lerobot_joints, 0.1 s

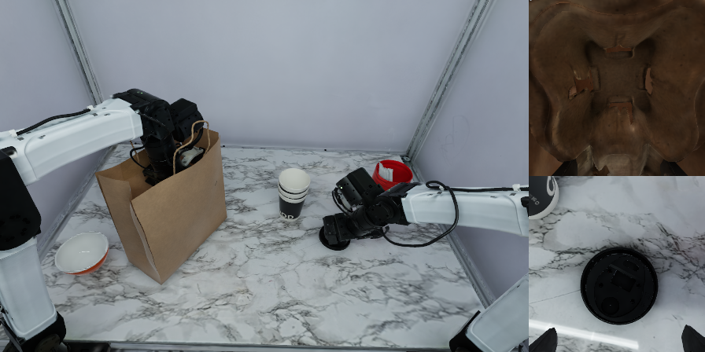R joints 36 91 53 -27 10 21, 304 -217 69, 44 9 -89, 22 -97 1, 93. L joints -33 104 99 -77 0 -6, 305 199 182, 12 -6 -99, -46 -89 0, 59. Camera -180 11 682, 75 -2 -66, 1 -100 4
{"right_j1.pos": 36.0, "right_j2.pos": 91.3, "right_j3.pos": 52.7, "right_j4.pos": -27.2, "right_j5.pos": 10.1, "right_j6.pos": 20.6, "right_grip.pos": 99, "left_j1.pos": -33.3, "left_j2.pos": 104.2, "left_j3.pos": 98.9, "left_j4.pos": -77.5, "left_j5.pos": -0.1, "left_j6.pos": -6.0, "left_grip.pos": 63}

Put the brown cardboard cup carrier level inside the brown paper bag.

{"right_j1.pos": 36.0, "right_j2.pos": 91.3, "right_j3.pos": 52.7, "right_j4.pos": -27.2, "right_j5.pos": 10.1, "right_j6.pos": 20.6, "right_grip.pos": 100, "left_j1.pos": -32.6, "left_j2.pos": 104.5, "left_j3.pos": 90.7, "left_j4.pos": -68.9, "left_j5.pos": 0.2, "left_j6.pos": -4.8, "left_grip.pos": 61}
